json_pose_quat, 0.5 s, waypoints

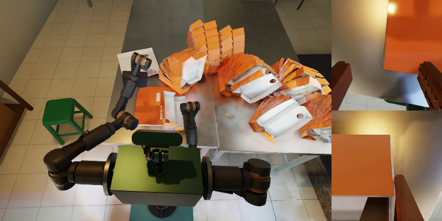R 370 -142 78, -2 14 -99, -100 -8 1, 2. L 551 188 243, -1 14 -99, 9 -99 -14, 40. Camera -153 -34 1195, 51 2 -86, 4 -100 0
{"right": {"position": [0.370, -0.142, 0.078], "rotation": [0.044, -0.733, 0.677, 0.054], "gripper": 0.002}, "left": {"position": [0.551, 0.188, 0.243], "rotation": [0.069, -0.997, -0.047, 0.000], "gripper": 0.040}}

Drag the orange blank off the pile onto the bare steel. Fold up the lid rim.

{"right": {"position": [0.370, -0.274, 0.056], "rotation": [0.056, -0.734, 0.675, 0.046], "gripper": 0.000}, "left": {"position": [0.550, 0.188, 0.240], "rotation": [0.069, -0.996, -0.047, 0.002], "gripper": 0.041}}
